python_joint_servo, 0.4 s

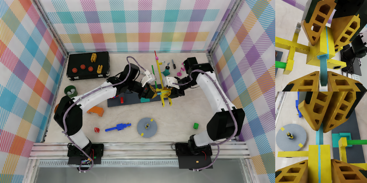R joints 9 86 80 -78 -45 -87, 252 -144 223, -4 71 -71, 99 12 7, 24. L joints -43 97 75 -19 47 2, 247 -86 223, -12 -89 -44, -89 -11 45, 8. Camera -163 1 960, 50 1 -87, -1 -100 -1
right.servo_j([0.159, 1.502, 1.394, -1.360, -0.782, -1.525])
right.gripper.move(0.024)
left.servo_j([-0.744, 1.688, 1.315, -0.333, 0.821, 0.042])
left.gripper.move(0.008)

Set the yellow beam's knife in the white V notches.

right.servo_j([0.157, 1.502, 1.394, -1.360, -0.782, -1.525])
right.gripper.move(0.000)
left.servo_j([-0.770, 1.722, 1.344, -0.295, 0.800, 0.002])
left.gripper.move(0.000)
